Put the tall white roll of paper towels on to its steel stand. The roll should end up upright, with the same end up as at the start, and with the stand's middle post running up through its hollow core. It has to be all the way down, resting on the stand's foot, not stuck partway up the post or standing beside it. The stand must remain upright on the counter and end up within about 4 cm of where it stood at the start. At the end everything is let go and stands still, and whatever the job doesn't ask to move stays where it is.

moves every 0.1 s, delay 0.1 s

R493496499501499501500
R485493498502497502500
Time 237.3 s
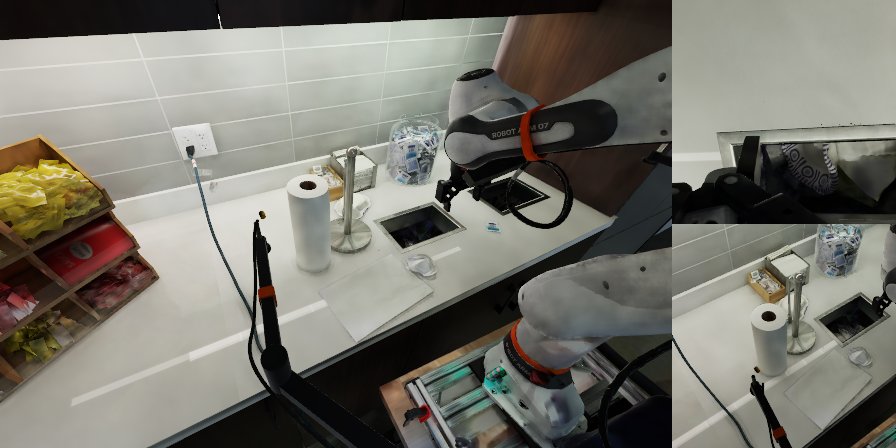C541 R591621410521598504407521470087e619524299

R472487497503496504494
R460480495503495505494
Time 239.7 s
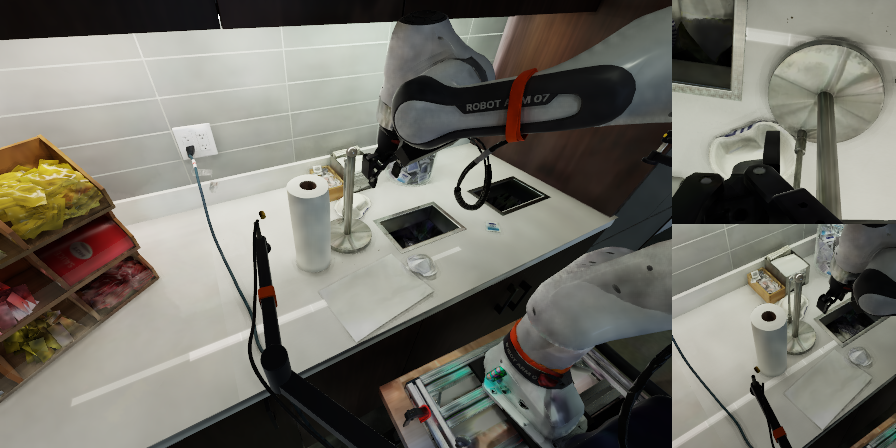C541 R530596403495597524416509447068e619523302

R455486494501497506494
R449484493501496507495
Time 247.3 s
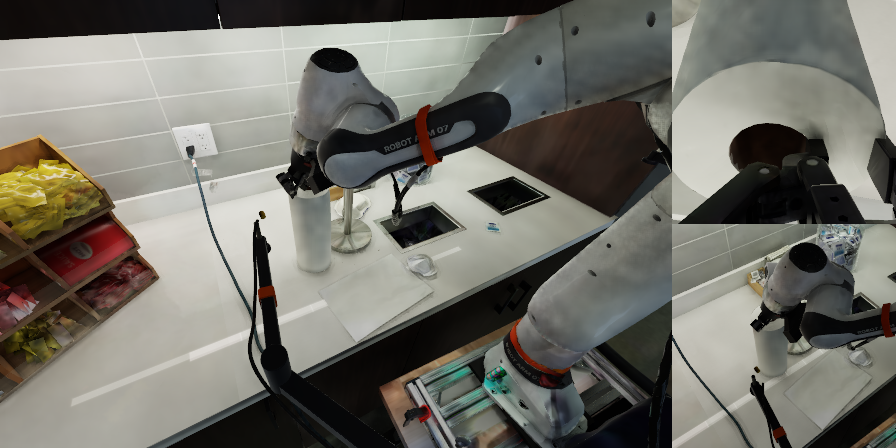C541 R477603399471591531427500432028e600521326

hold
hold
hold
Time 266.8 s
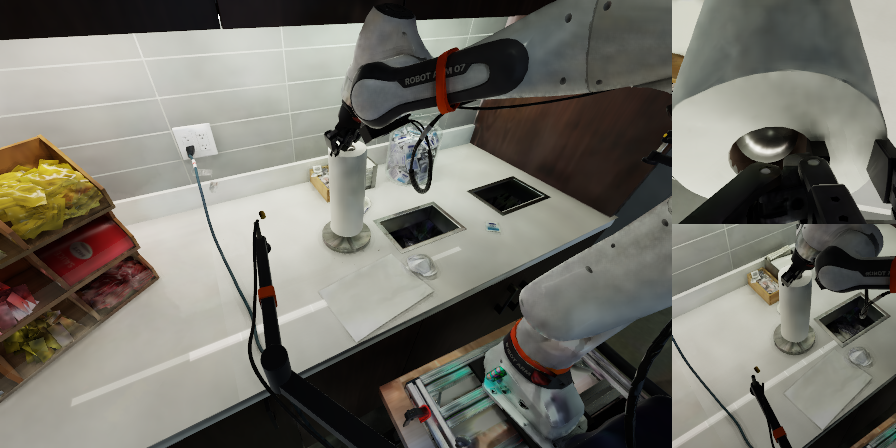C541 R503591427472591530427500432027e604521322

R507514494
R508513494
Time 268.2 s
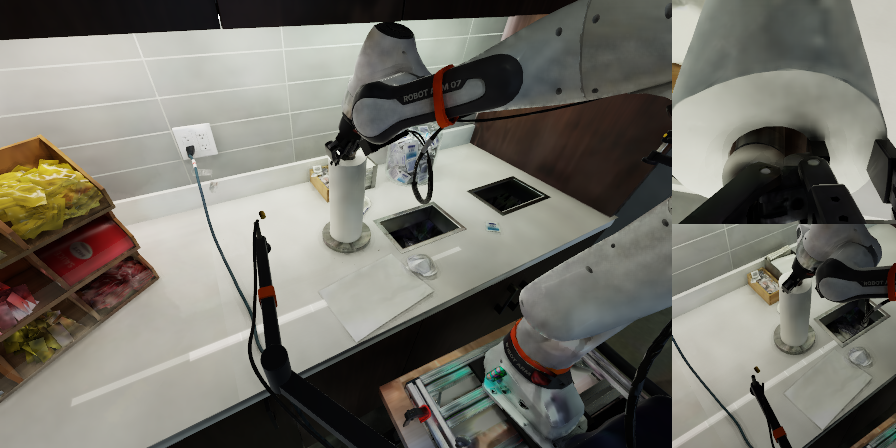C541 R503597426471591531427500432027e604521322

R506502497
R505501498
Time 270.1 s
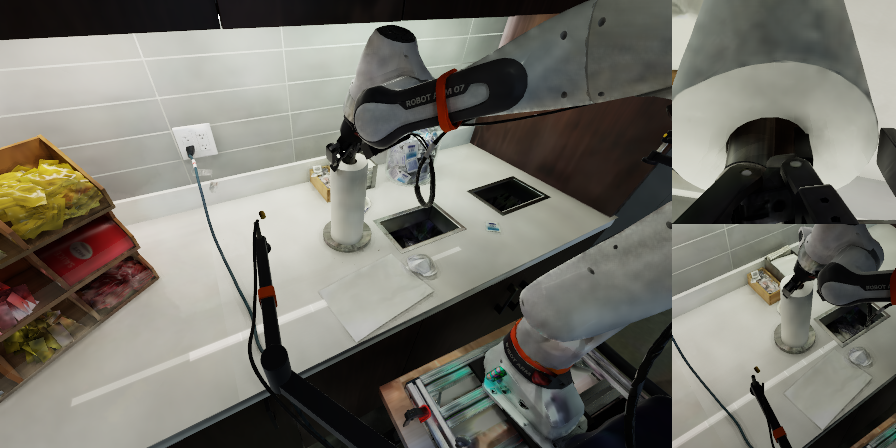C541 R504597424472591531426501432041e605521320

R500490496
R503480492
R505473489
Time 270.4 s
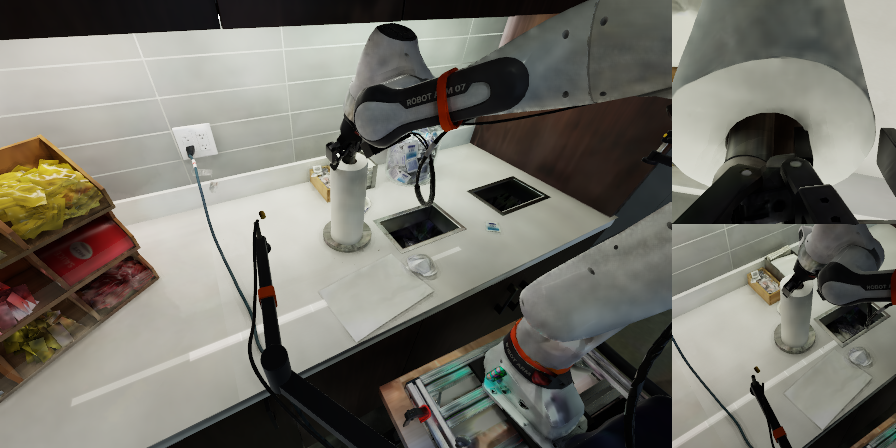C541 R504596424472591532426501432041e605521319

R508462486
R510455483
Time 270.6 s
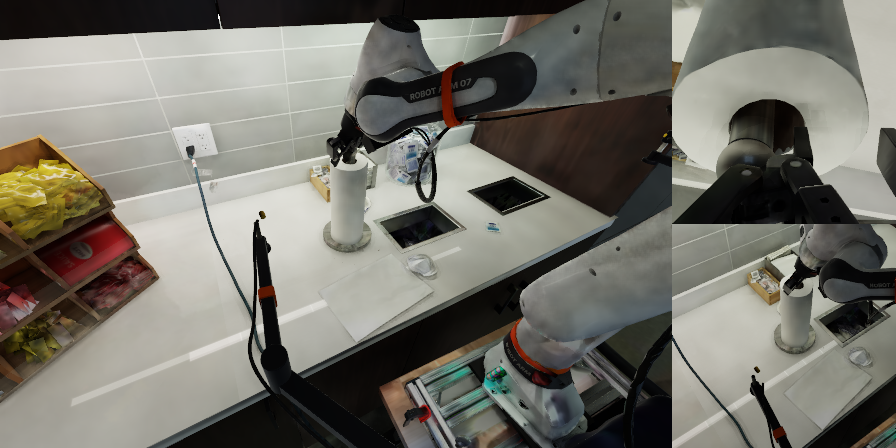C541 R505592423472590533426502432041e606521317

R510453481498500500540
R509453480498499500540
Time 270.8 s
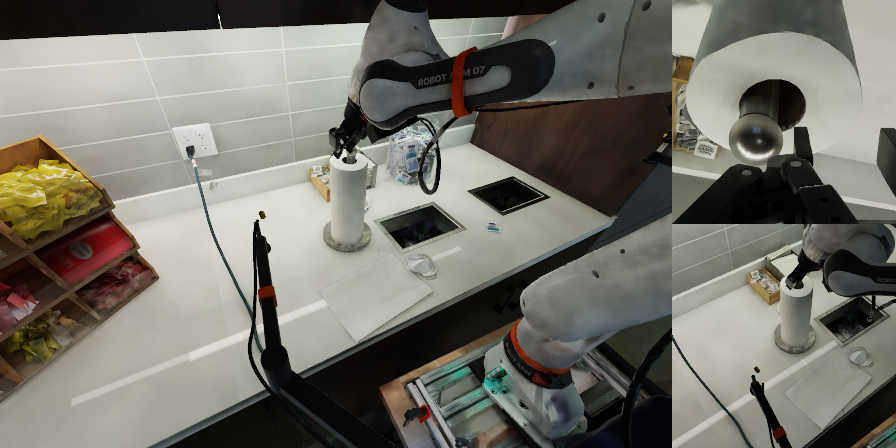C541 R507585422473590533426502433041e608521314

R507460482498498500540
R504467485497498500532
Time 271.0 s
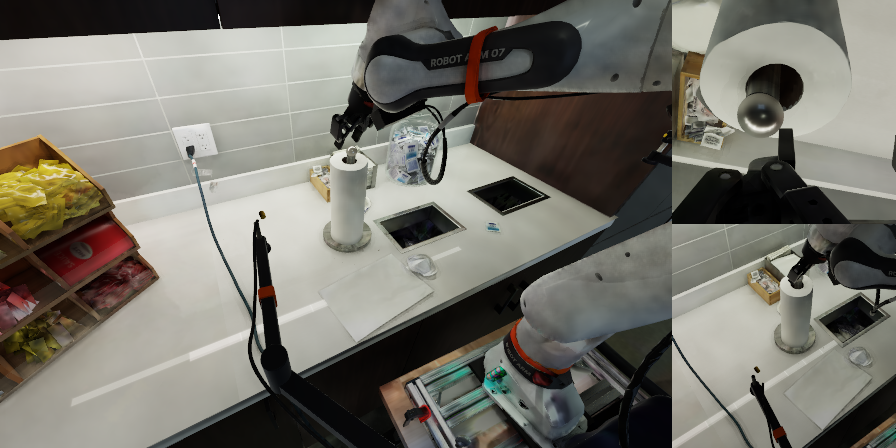C541 R509577419473590534425502434062e609521311

R502477489497498500518
R500485492497497500505
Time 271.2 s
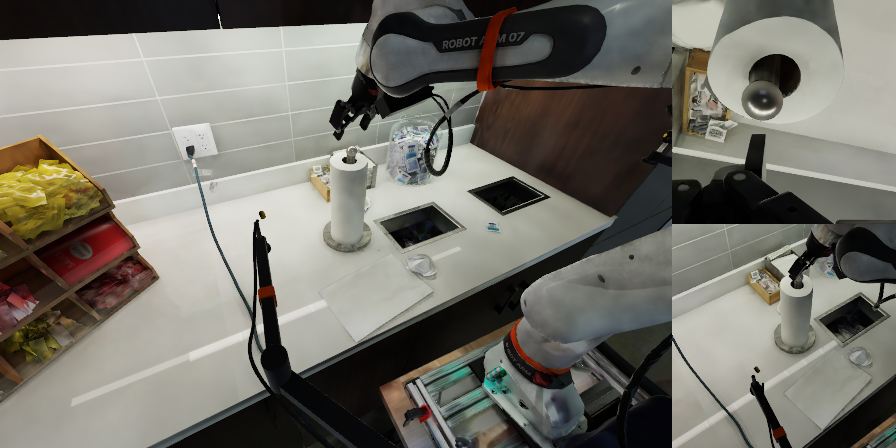C541 R510571417473590534425502434084e611522309

R498494494497497500500
R497499495497497500500
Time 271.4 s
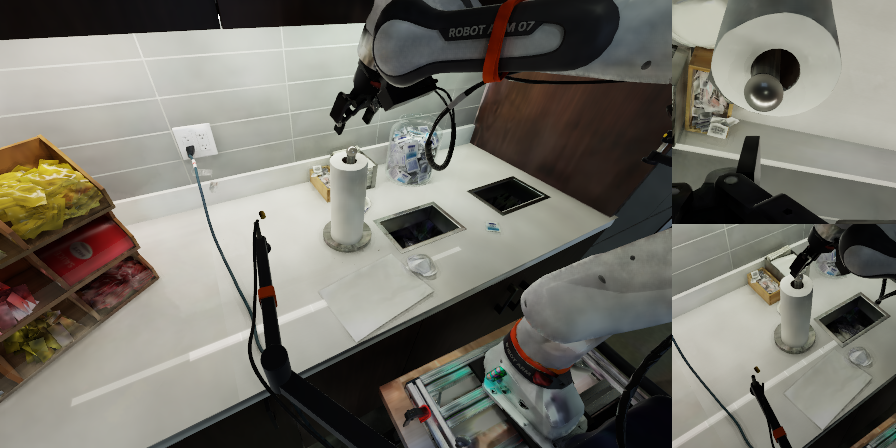C541 R511568417473590534424502435087e611522308

R496502496498497500500
R496503496498497500500
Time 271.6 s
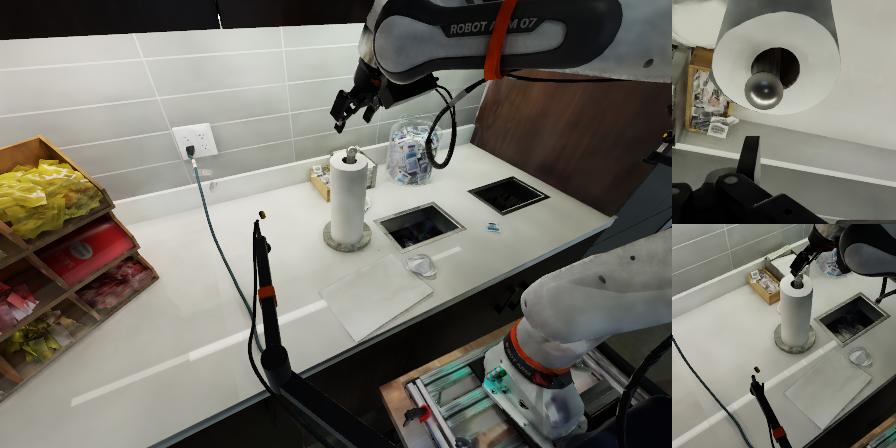C541 R511568417473590534424502435087e611522308

R496503496498497500500
R496503496498497500500
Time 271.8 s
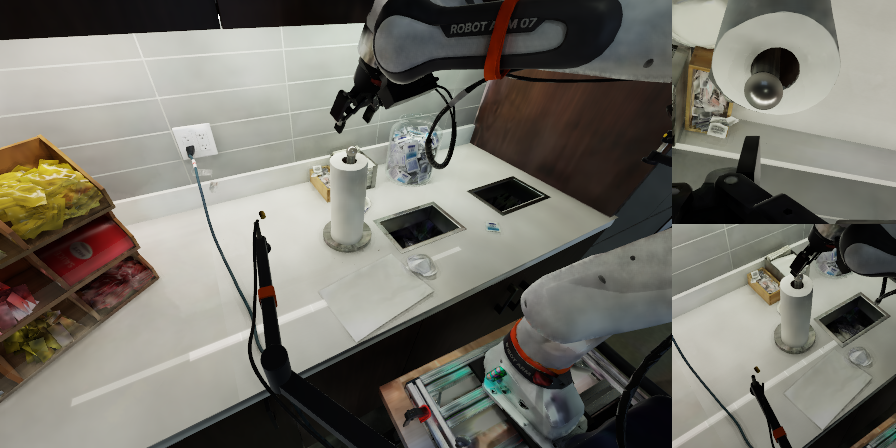C541 R511568416473590534425502434087e611522308

R497503497498497500500
R497502498
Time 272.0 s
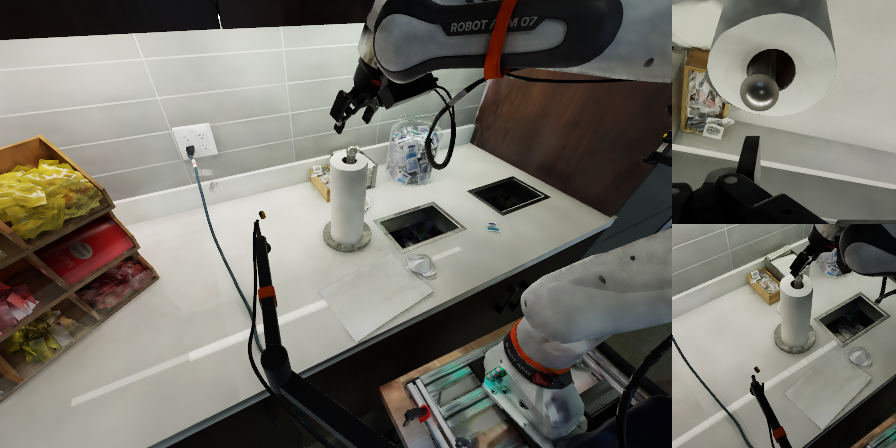C541 R510568416473591532425501433087e611522308

R498502500
R498501501
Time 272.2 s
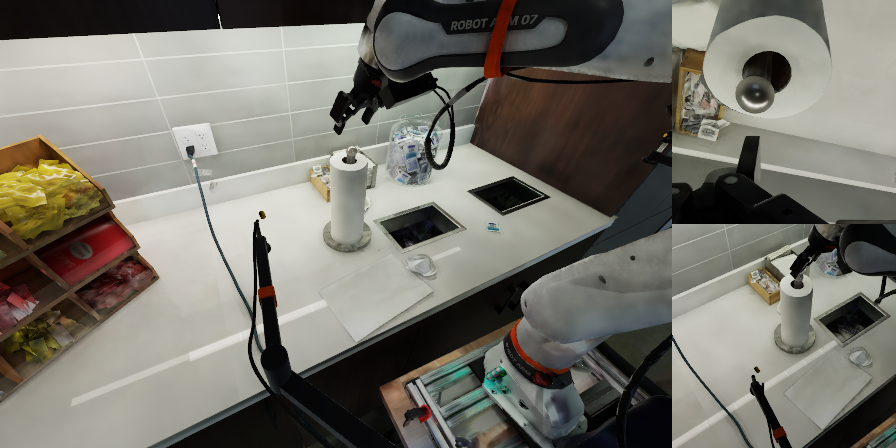C541 R510568415472591532426501432087e611522308

R499501501
R499501502
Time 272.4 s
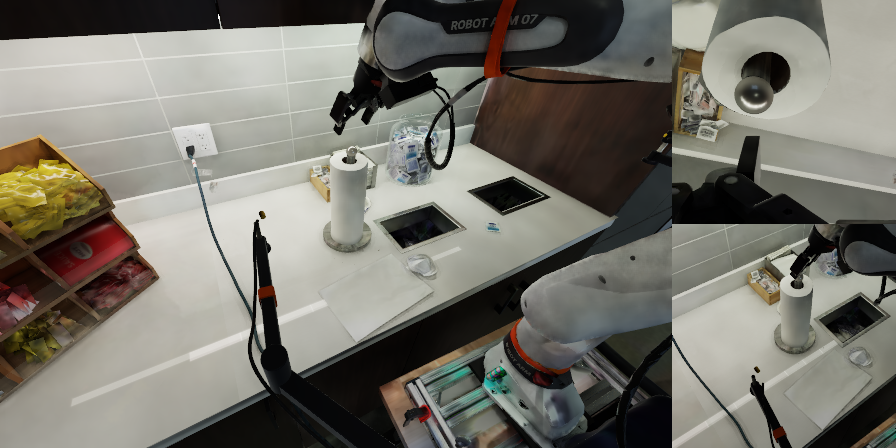C541 R510569415472591531427501432087e611522308

R499501502
R499501502
R499500502
R499500502
R499499501
R499499501
hold
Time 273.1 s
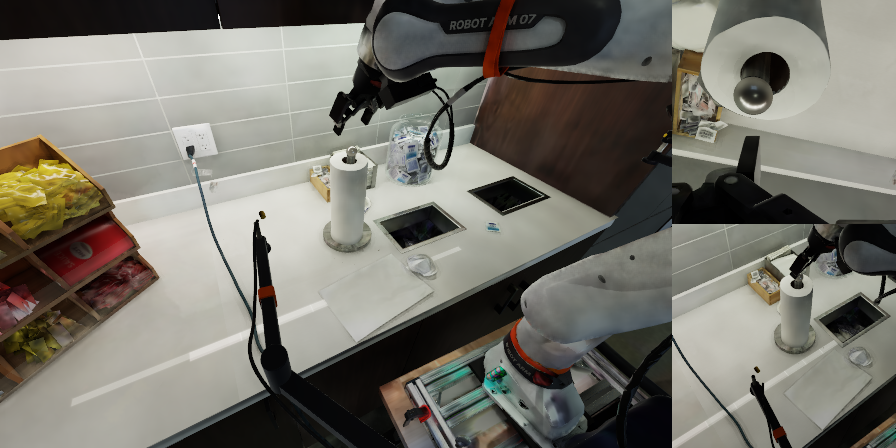C541 R510569415472591531427501432087e611522309

hold
hold
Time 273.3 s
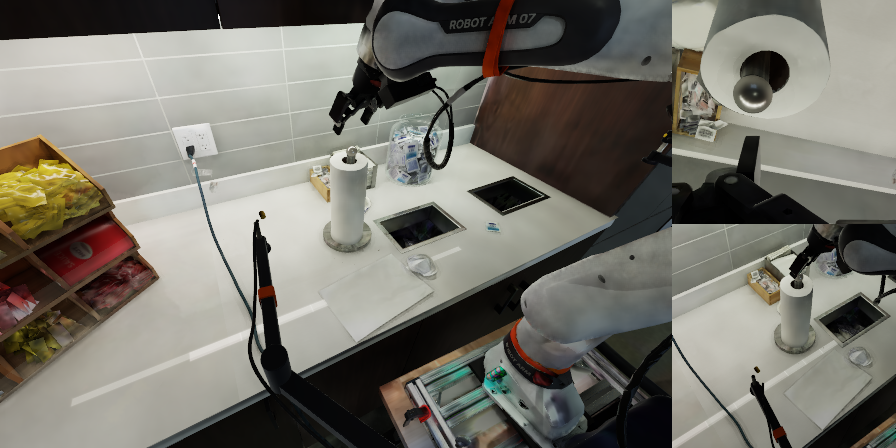C541 R510569416472591531427501432087e611522309

hold
hold
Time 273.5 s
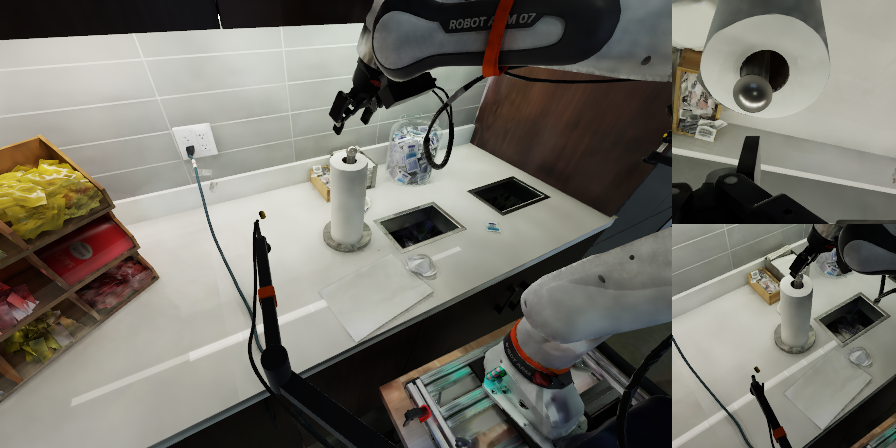C541 R509568416472591531427501432087e611522309

hold
hold
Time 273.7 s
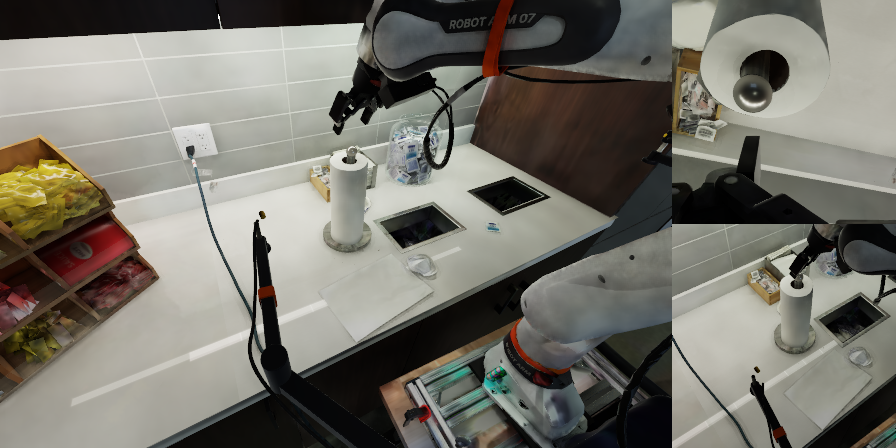C541 R509568416472591531427501432087e611522309

hold
hold
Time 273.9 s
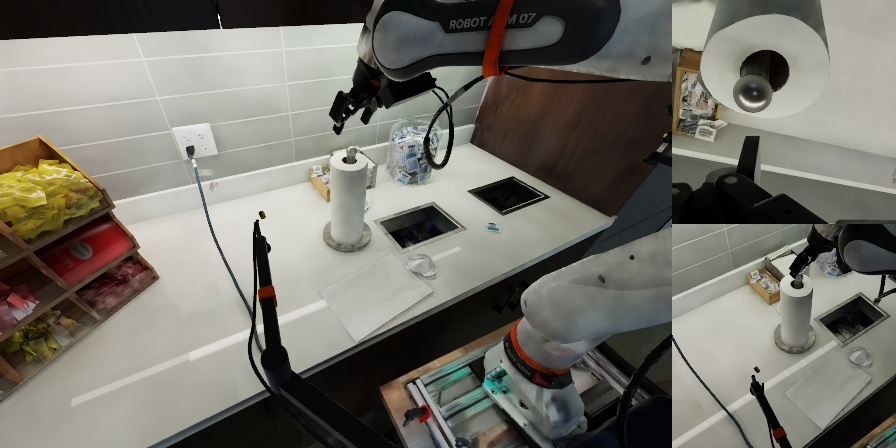C541 R509568416472591531427501432087e611522309

hold
hold
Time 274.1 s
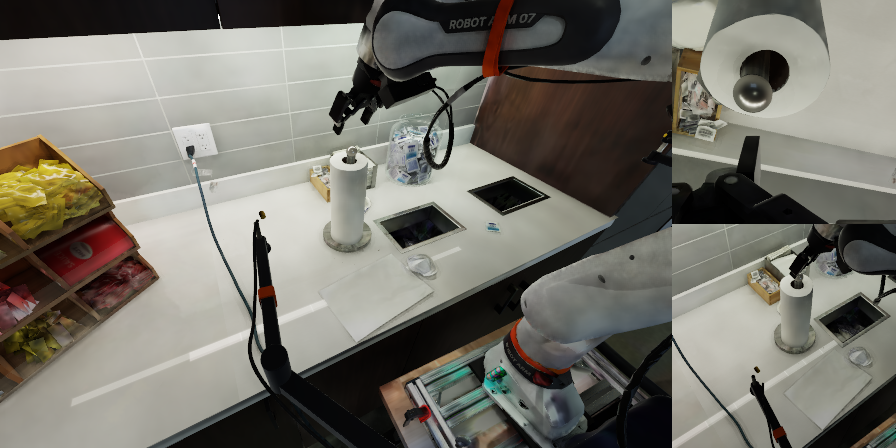C541 R509568416472591531427501432087e611522309

hold
hold
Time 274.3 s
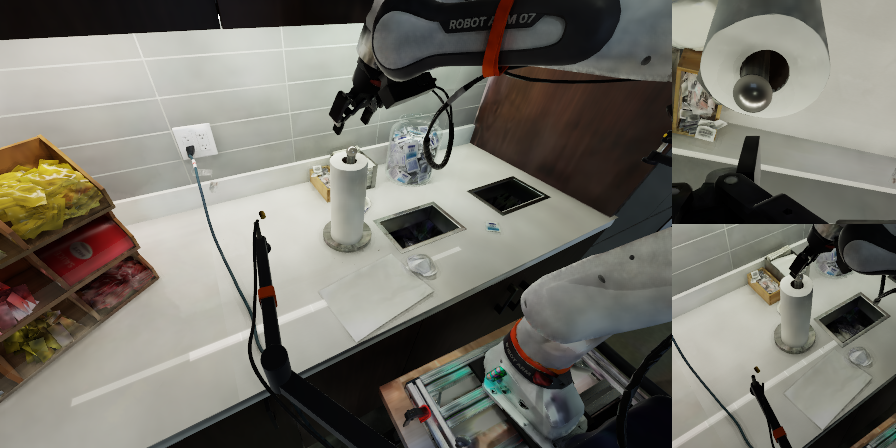C541 R509568416472591531427501432087e611522309

done
